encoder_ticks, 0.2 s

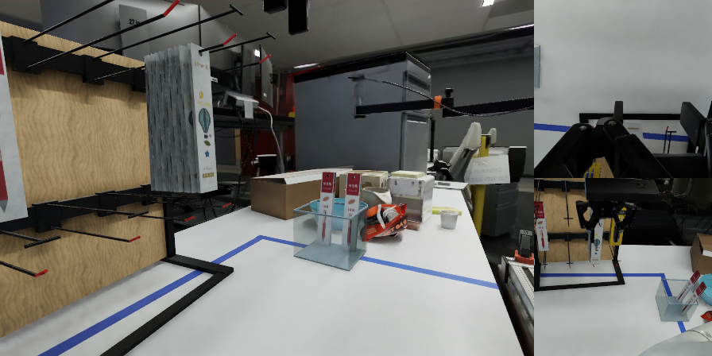R joints 18 -37 4 -141 1 104 15, 332 135 396, 0 0 -100, -9 100 0, 53. Camera 191 398 267, 54 -83 -13, -84 -54 -2
2250,1626,2093,445,2064,3232,2219,53

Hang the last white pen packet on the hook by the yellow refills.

2249,1622,2092,442,2063,3231,2221,54
